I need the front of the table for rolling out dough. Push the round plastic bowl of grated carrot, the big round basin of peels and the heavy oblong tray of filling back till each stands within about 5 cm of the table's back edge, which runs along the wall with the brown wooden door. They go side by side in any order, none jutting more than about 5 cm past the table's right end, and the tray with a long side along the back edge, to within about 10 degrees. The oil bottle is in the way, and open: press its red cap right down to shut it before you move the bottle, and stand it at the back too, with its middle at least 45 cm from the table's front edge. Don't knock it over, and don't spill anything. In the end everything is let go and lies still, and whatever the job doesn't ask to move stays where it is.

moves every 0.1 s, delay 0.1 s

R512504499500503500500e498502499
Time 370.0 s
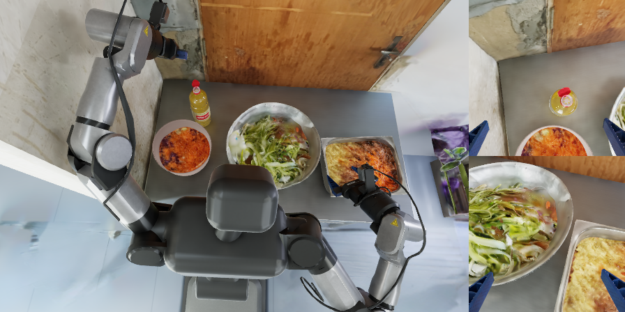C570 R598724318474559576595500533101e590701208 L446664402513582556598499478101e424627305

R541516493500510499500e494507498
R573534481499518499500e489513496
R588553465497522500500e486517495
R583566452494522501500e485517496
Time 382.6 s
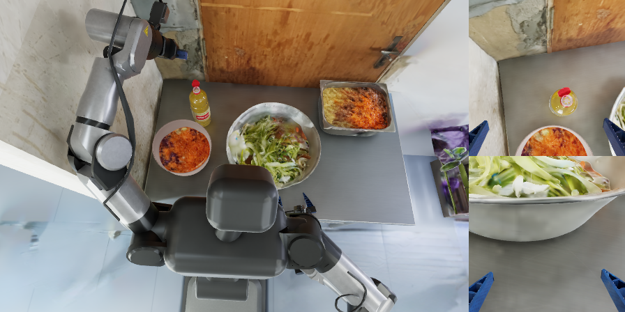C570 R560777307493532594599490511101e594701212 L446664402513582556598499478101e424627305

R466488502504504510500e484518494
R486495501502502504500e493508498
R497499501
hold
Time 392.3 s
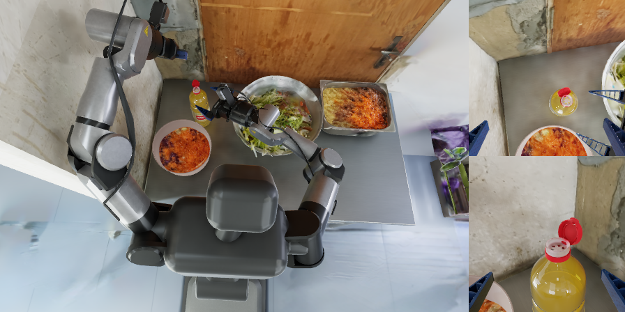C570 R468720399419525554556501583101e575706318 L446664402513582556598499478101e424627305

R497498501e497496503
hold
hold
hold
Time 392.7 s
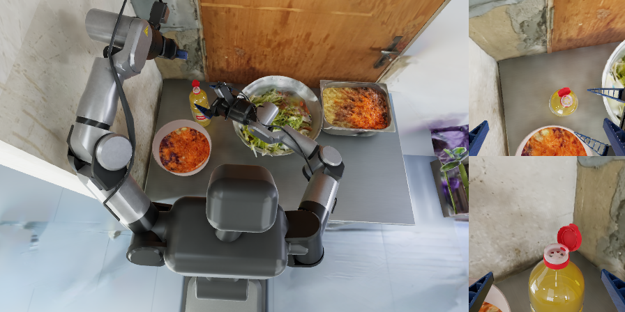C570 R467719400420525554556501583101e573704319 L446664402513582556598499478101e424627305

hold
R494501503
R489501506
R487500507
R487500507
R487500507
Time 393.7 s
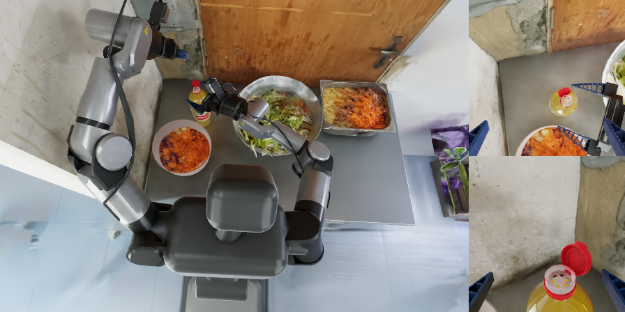C570 R458720405420525554556501583101e564702323 L446664402513582556598499478101e424627305

R491499500
R488499498
R490499497
R495495495
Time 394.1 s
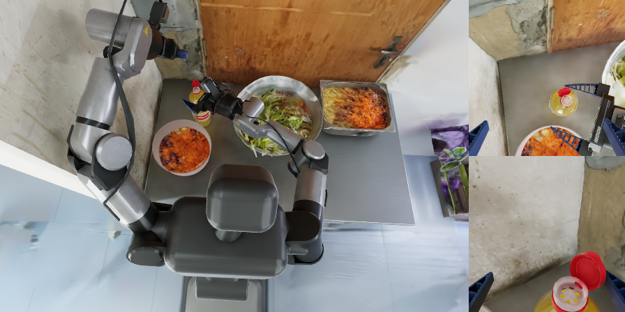C570 R454720405420526554556500583101e560702324 L446664402513582556598499478101e424627305

R499490493
R498489488
R499491488
R498493488
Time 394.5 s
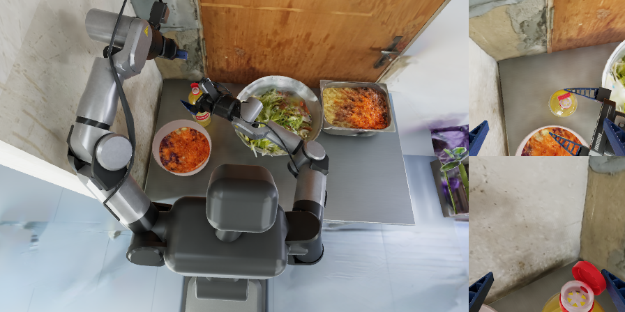C570 R453717402420526554556500583101e561704323 L446664402513582556598499478101e424627305

R498496487
R499500485
R499502487
R499505493
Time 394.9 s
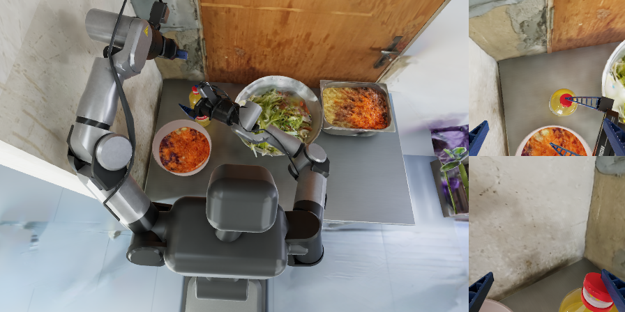C570 R452717397420526554556500583101e562706322 L446664402513582556598499478101e424627305

R499508497
R500509498
R500510499
R500508499
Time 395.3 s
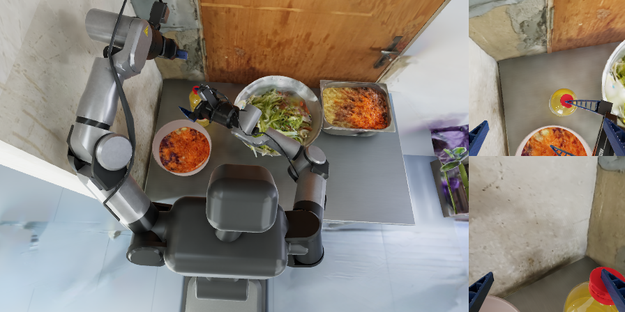C570 R452719396420525554556500583101e562709321 L446664402513582556598499478101e424627305

R500508499
R501502499
R501495500
R513482503
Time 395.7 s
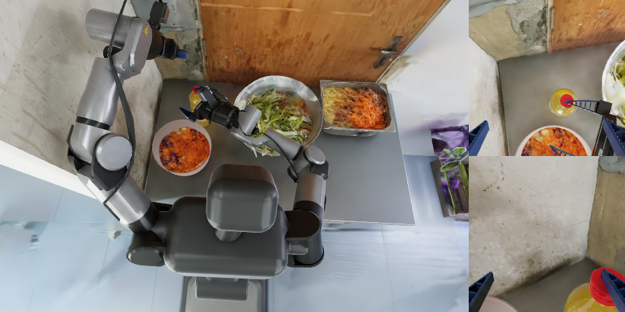C570 R452719396419525554556500583101e563708321 L446664402513582556598499478101e424627305

R526469508
R534461513
R534460513
R521475508
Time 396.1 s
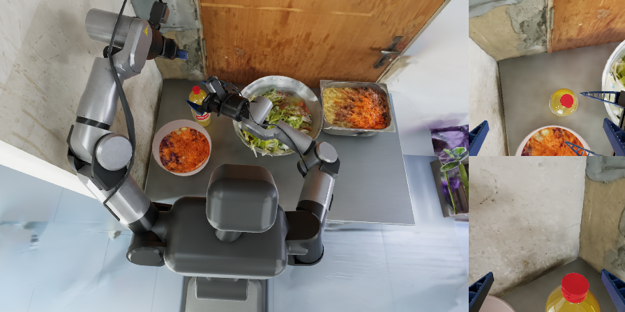C570 R464706399419526553555501583101e570700322 L446664402513582556598499478101e424627305

R507490503
R499499498
hold
hold
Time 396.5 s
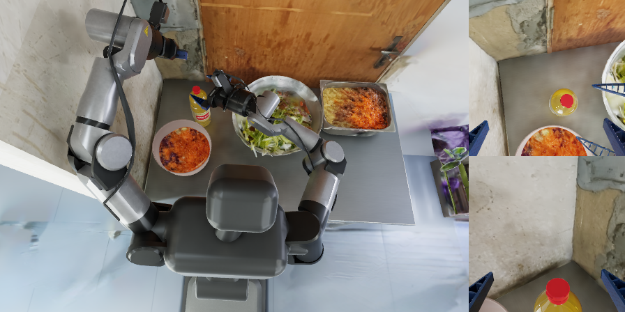C570 R465703400420525554556501583101e572696322 L446664402513582556598499478101e424627305

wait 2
R498509504499501499500e496501501
R492534514497503498500e486507503
R486564522494506497500e474513505
R483585522494506495500e466517504
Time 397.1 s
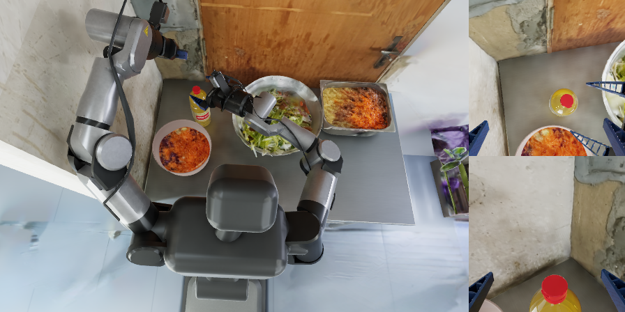C570 R463712404422528556559502581101e569698323 L446664402513582556598499478101e424627305

R484587516496504493500e464517503
R488574509498503492500e468514501
R493547504500502494500e479509500
R496518501e491504500
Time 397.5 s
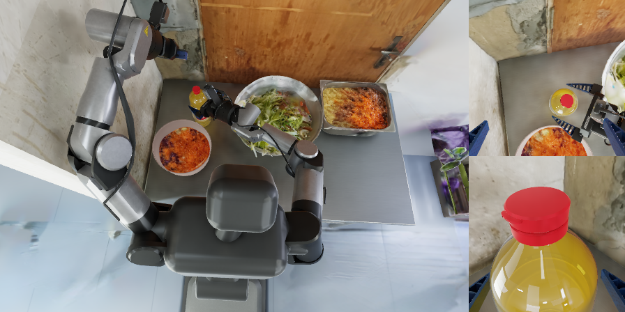C570 R458743410428537559563501577101e557704324 L446664402513582556598499478101e424627305

R499503501
hold
hold
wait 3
R500500500500500500460
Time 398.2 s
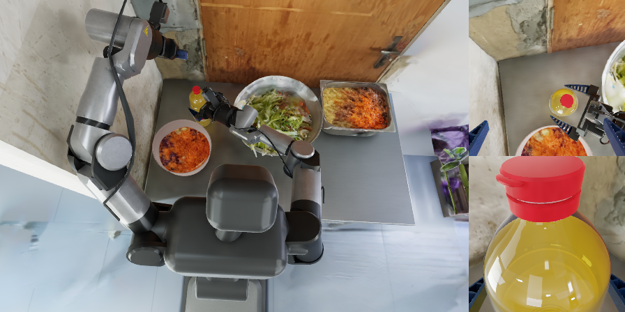C570 R457745410429538559564500577101e555705324 L446664402513582556598499478101e424627305

R500500500500500500460
R500500500500500500460
R500500500500500500460
R500500500500500500460
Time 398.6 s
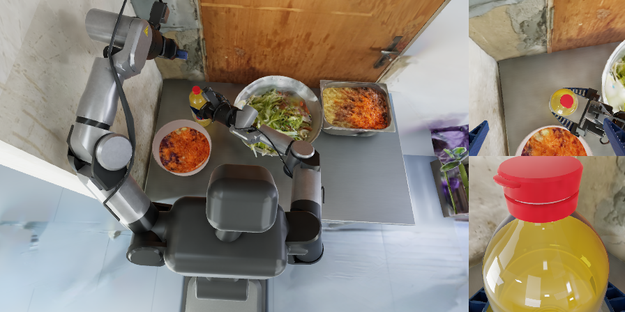C570 R457745410429538559564500577078e555705324 L446664402513582556598499478101e424627305

R500500500500500500460
R500500500500500500460
hold
R500490500
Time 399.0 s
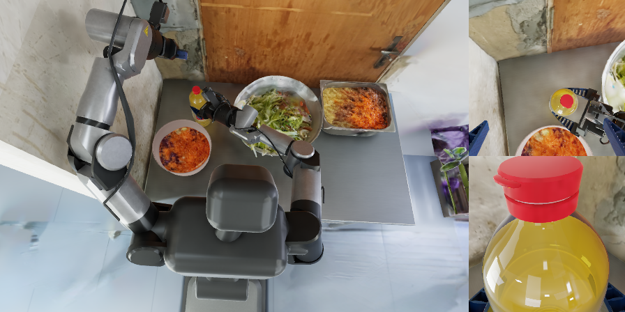C570 R457745410429538559564500577076e555705324 L446664402513582556598499478101e424627305

R500480500
R499481501
R497484502502499503490
R497490501
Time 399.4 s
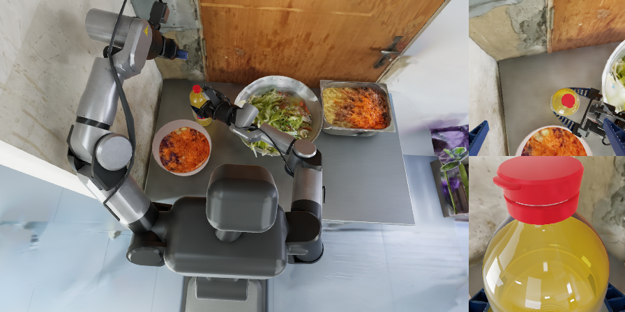C570 R458743410429540559564500577076e556703324 L446664402513582556598499478101e424627305

R498492501
R499492502
R498491502
R498493501
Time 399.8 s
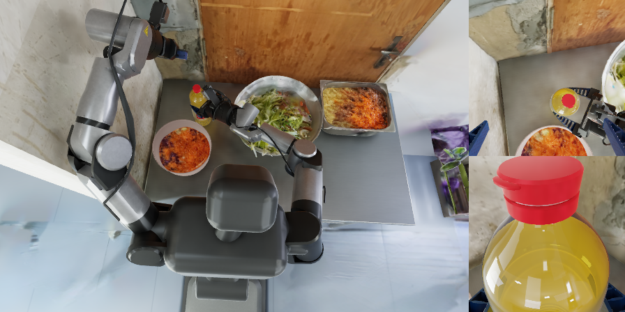C570 R458742410429539559564500577076e556703324 L446664402513582556598499478101e424627305

R499496500
R499497500
hold
hold
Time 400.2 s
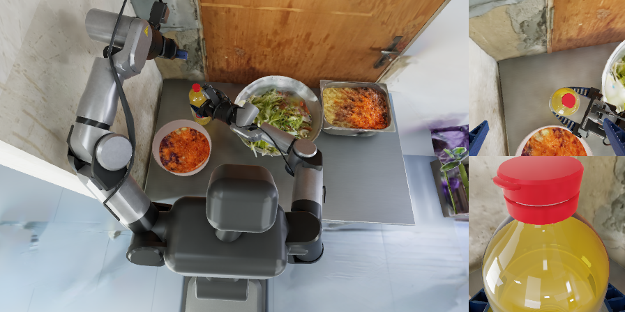C570 R458741410428538559563500577076e556703325 L446664402513582556598499478101e424627305

hold
R515500517500505500490e500502499
R552504552500516500490e502504499
R588511576500525499490e504505498
R583515562499522499490e504504498
R540509526499511500490e502502499
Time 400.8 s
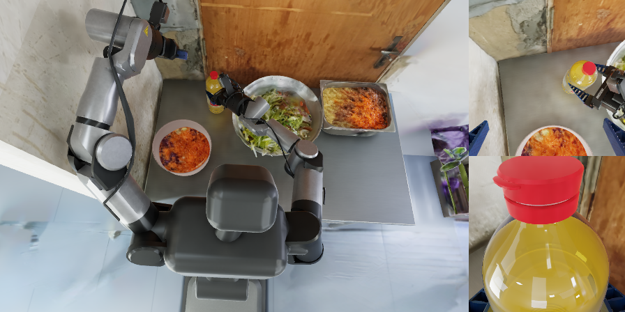C570 R481742430444537574579499561076e556704324 L446664402513582556598499478101e424627305

R505503503
R496501498
R499502499
hold
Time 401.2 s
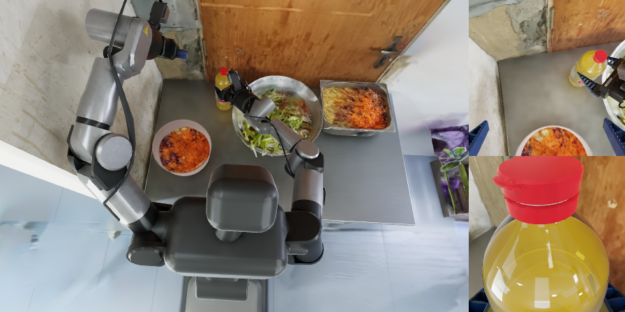C570 R487743433448537577583501556076e557704324 L446664402513582556598499478101e424627305

hold
hold
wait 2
R500502500
R500504500
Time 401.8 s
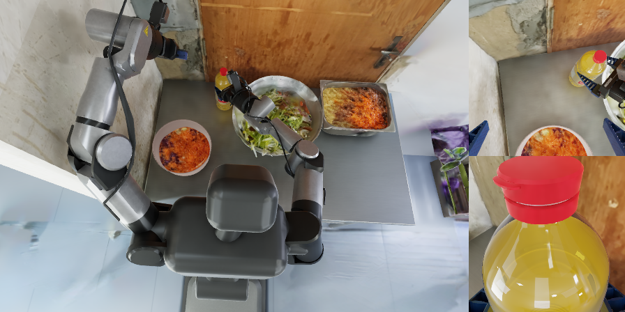C570 R487744433448538577583500556076e557704324 L446664402513582556598499478101e424627305

R500505499
R499506499
R500505499
R500505499
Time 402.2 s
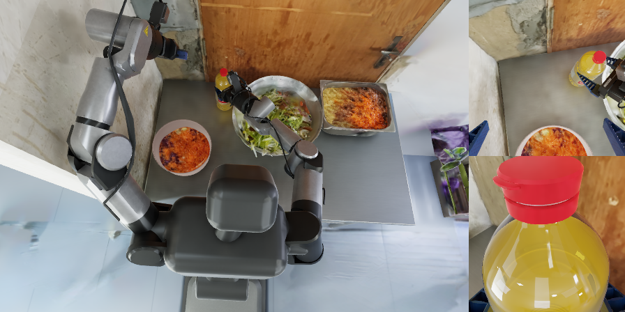C570 R487745433448537577583500556076e556704324 L446664402513582556598499478101e424627305

R500503499500500500526
R500503499499500500526
R500504499499500500521
R502509498499500498505
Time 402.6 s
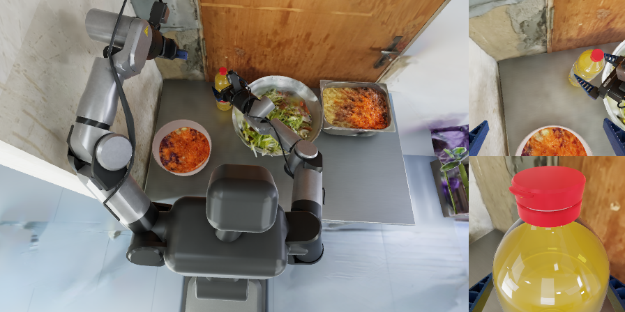C570 R486743434447536577582500557098e556704324 L446664402513582556598499478101e424627305

R503508499
R501505499
R501503499
R511484485
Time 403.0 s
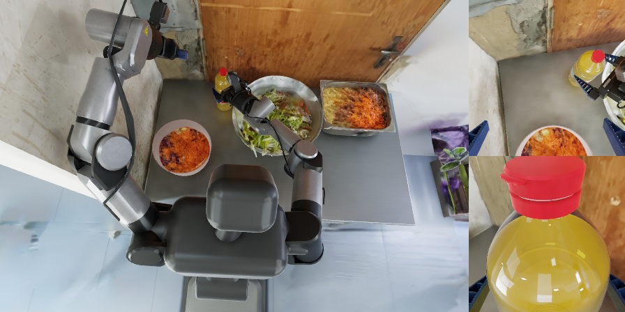C570 R486745433447537577582500557100e558704323 L446664402513582556598499478101e424627305

R521466472
R527453468
R526455466
R515474480
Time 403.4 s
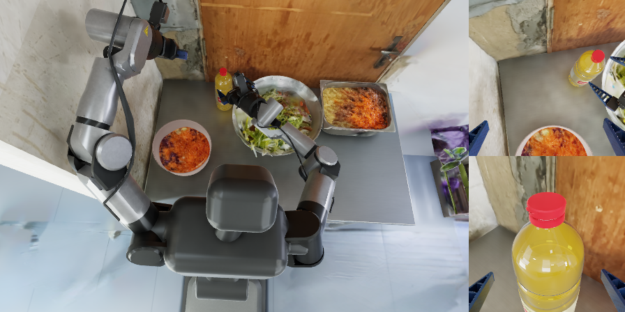C570 R494733422448538576583500556100e572705319 L446664402513582556598499478101e424627305

R505491494
hold
hold
hold
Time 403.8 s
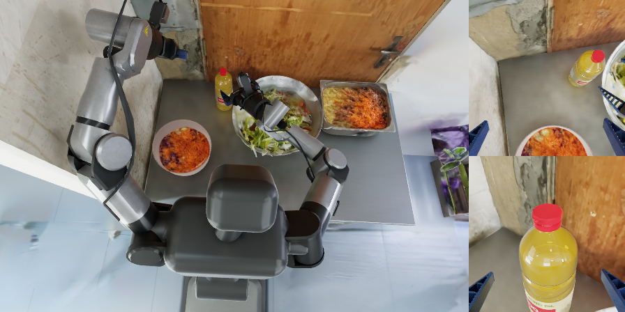C570 R496728419448537576582499557100e578704317 L446664402513582556598499478101e424627305

hold
L500504499e500500500
L501514497497499500500e499501500
L502527494494498501500e499502502
L502542490491498501500e498503503
L503553484489498501500e497503502
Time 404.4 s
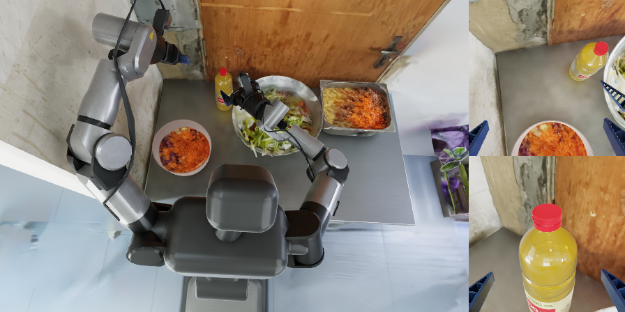C570 R496728419448537576582499557100e578704317 L447672400511585552598499480101e423627305

L501563477486497502500e496503503
L501570469484497502500e496504503
L499574461483496502500e495503502
L498575451482496502500e494503502
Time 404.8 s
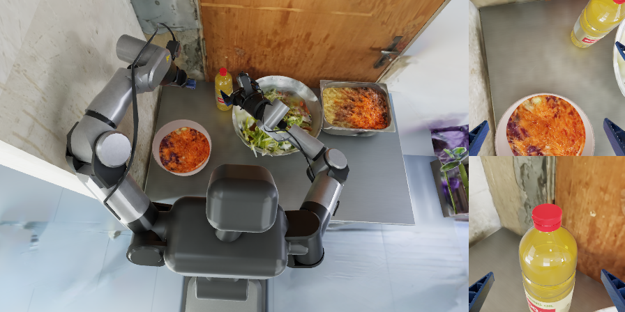C570 R496728419448537576582499557100e578704317 L448698389507594534599498485101e422628306

L497574442482496501500e494503502
L496570435482495501500e494503501
L496563430481494501500e495504502
L497555427482495501500e495504503
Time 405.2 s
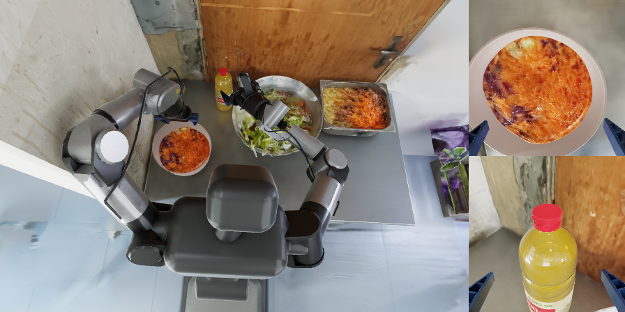C570 R496728419448537576582499557100e578704317 L446727365503600509600497493101e420630306

L497547426483495501500e495504502
L497537429484496501500e495503502
L497528436486496501500e496503502
L498520447489496501500e497502501
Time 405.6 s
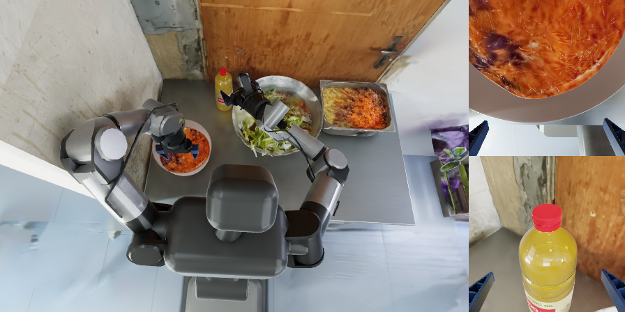C570 R496728419448537576582499557100e578704317 L444745336501599486600499500101e418631307

L499513460492497501500e498502501
L499507477495499500500e498501501
L499503491e499501501
L500501498
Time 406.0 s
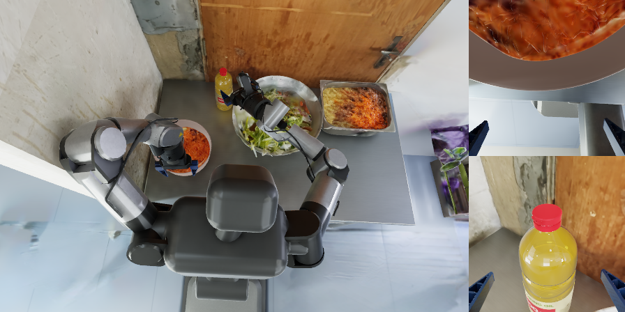C570 R496728419448537576582499557100e578704317 L444750322501597476600500503101e417632308

hold
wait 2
L500515500503500500500
L500528501506500501500
L498533499506500502500
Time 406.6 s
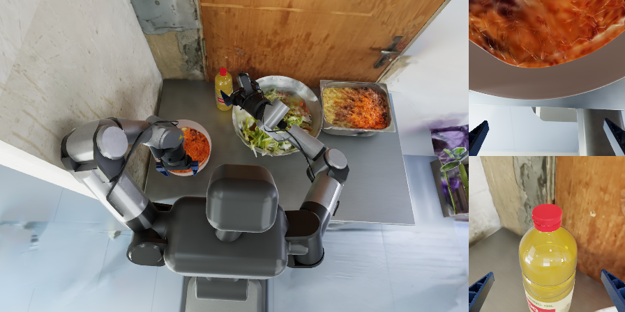C570 R496728419448537576582499557100e578704317 L444754323501598480600499503101e419632309

L498534500506500501500
L497527504e504515517
L497520510e496518516
L499510520502500500500
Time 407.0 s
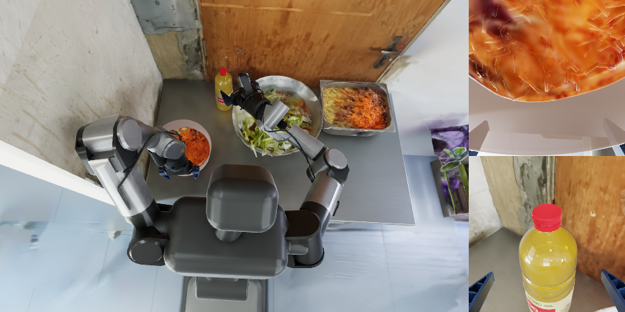C570 R496728419448537576582499557100e578704317 L443766324500599486600500504101e423636315

L498503522504500500500
L499500527506500500500
L499500529506500500500
L499500529506500500500
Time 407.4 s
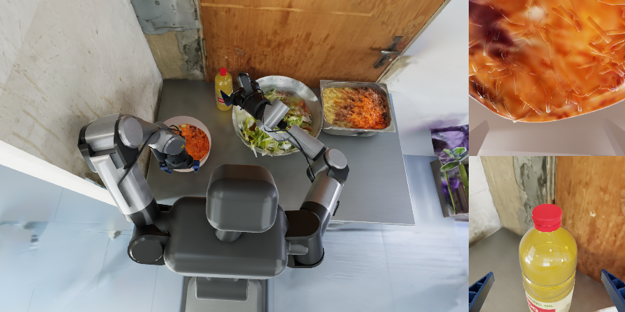C570 R496728419448537576582499557100e578704317 L443768332500600490600500504101e423639318

L499500528506501500500
L499500528506501501500e495506503
L499499528506500501500e494506503
L500499528506500499500
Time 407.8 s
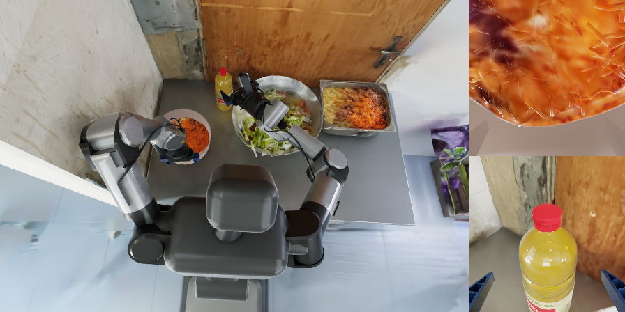C570 R496728419448537576582499557100e578704317 L442768344499600499600501504101e422641319

L500499528505500500500
L499499529506500500500
L499499528506500500500
L499500527506501500500
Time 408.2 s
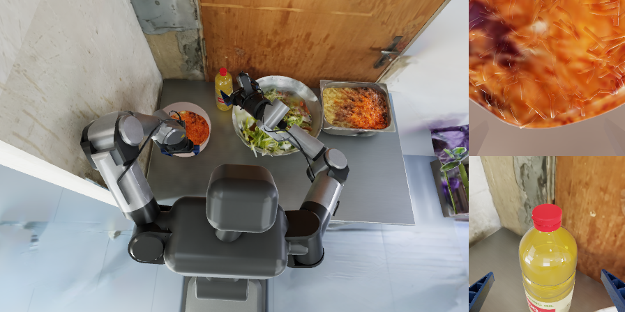C570 R496728419448537576582499557100e578704317 L442768354500600505600500504101e422643320

L499499528506501500500
L500499528506500500500
L500499528506500500500
L499499528505500500500
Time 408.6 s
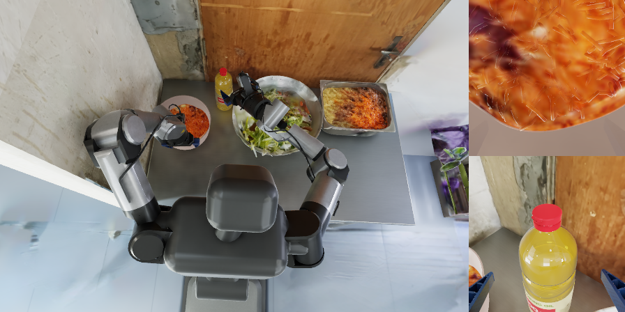C570 R496728419448537576582499557100e578704317 L442768364499599513600500504101e423645322

L499499527505501501500e496509505
L500499527506500501500
L500499527506500500500
L499499528506500500500
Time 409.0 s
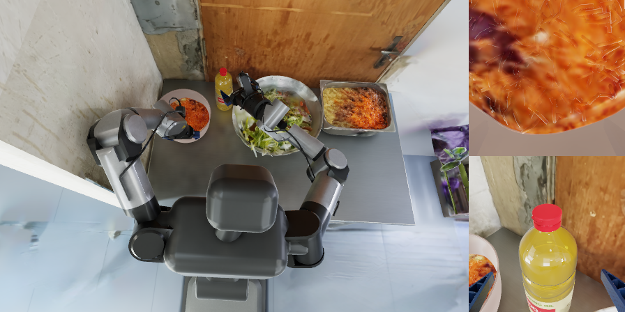C570 R496728419448537576582499557100e578704317 L441768373499598518600501504101e422648324

L499499528506501500500
L500498527506501500500
L500498527505500500500
L500498528505500500500
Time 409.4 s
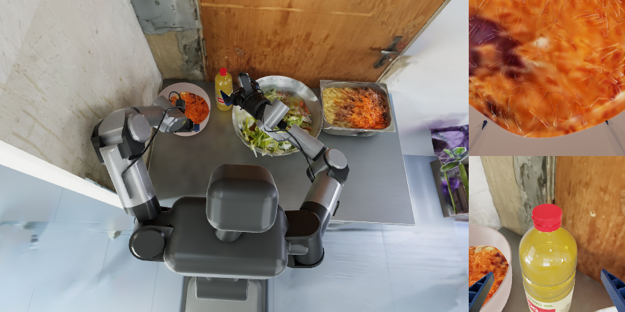C570 R496728419448537576582499557100e578704317 L441768383499597525600501504101e423651326

L499499528506500500500
L499499526506500500500e496512504
L499498527506500500500e495513504
L500498527506500500500
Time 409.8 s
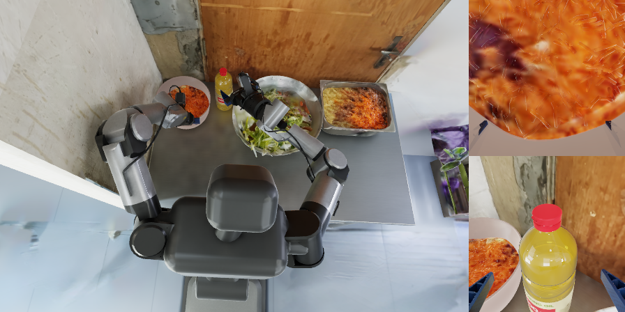C570 R496728419448537576582499557100e578704317 L440768393498595532600501504101e424656328

L499498527506500500500
L500498520503501500500
L501498513
L502492500
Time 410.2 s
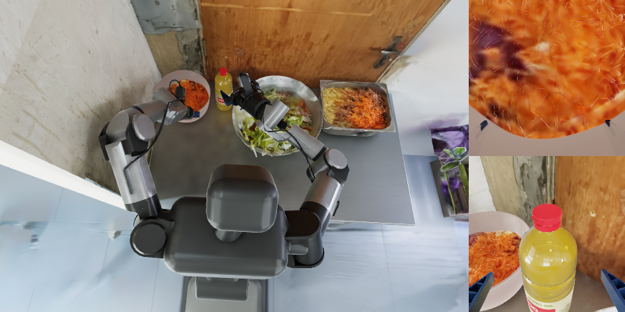C570 R496728419448537576582499557100e578704317 L440768401498593536600501503101e423659329

L503486490
L502474477
L502466468e490460476
L501475481e492475483
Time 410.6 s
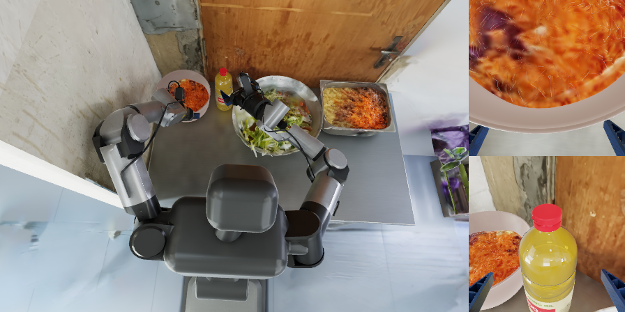C570 R496728419448537576582499557100e578704317 L441759393499593537600500504101e422652325

L501491496
hold
hold
hold
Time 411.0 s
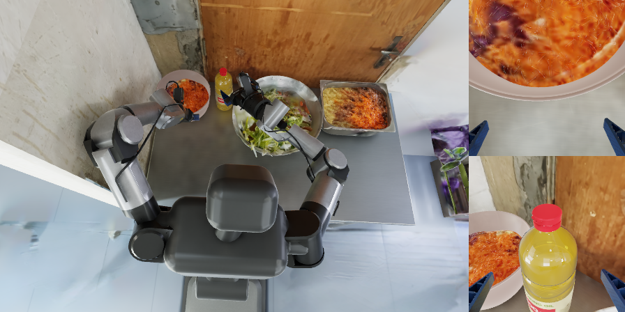C570 R496728419448537576582499557100e578704317 L441757391499593537600500503101e421647322

hold
hold
hold
hold
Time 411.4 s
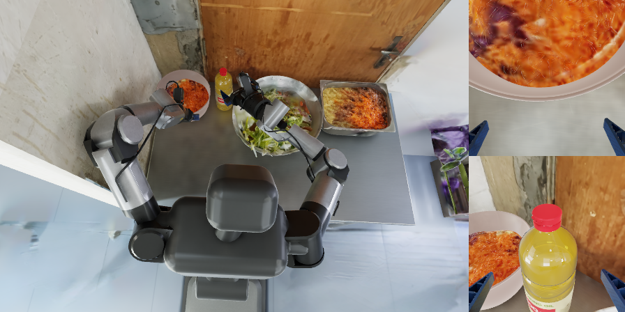C570 R496728419448537576582499557100e578704317 L441757391499593537600500503101e421647322

hold
hold
hold
hold
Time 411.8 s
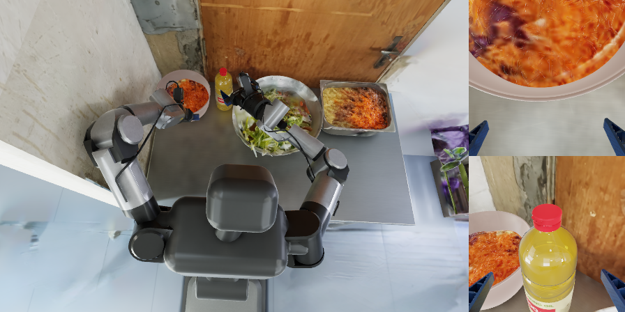C570 R496728419448537576582499557100e578704317 L441757391499593537600500503101e421647322

hold
hold
hold
hold
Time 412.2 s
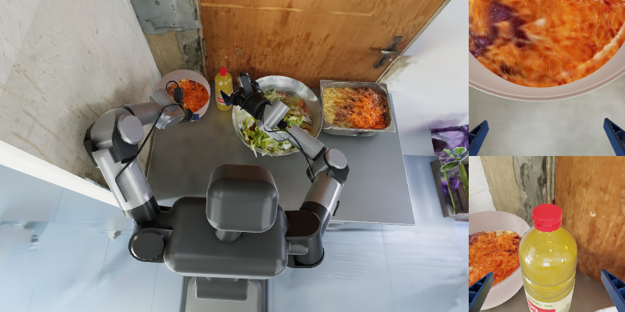C570 R496728419448537576582499557100e578704317 L441757391499593537600500503101e421647322

done
